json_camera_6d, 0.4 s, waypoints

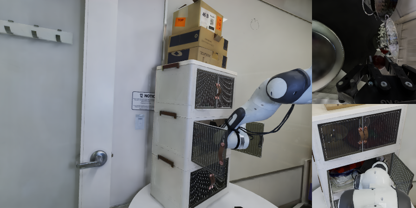R 412 294 1074, -12 64 76, 41 -66 63, 33. Camera 628, 5 -100 -4
{"arm": {"position": [0.412, 0.294, 1.074], "rotation": [-0.905, -0.383, 0.184, 0.408, -0.662, 0.629], "gripper": 0.033}}

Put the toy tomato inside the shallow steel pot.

{"arm": {"position": [0.390, 0.267, 1.026], "rotation": [-0.889, -0.389, 0.242, 0.447, -0.620, 0.645], "gripper": 0.024}}
